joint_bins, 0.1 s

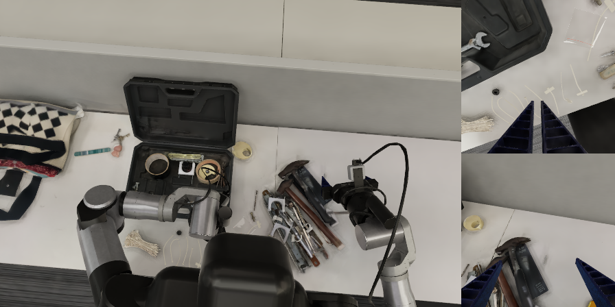R joints 2 -48 -12 -126 -52 61 -85, 427 -319 204, 75 22 -62, 26 -97 -3, 103. L joints -61 43 -66 -125 64 95 24, 227 82 105, 0 -1 -100, -44 -90 0, 12. Camera 49 2 1355, 35 2 -94, 8 -100 1

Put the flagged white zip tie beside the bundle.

128 128 128 128 128 128 128 255 122 120 122 133 127 125 124 29
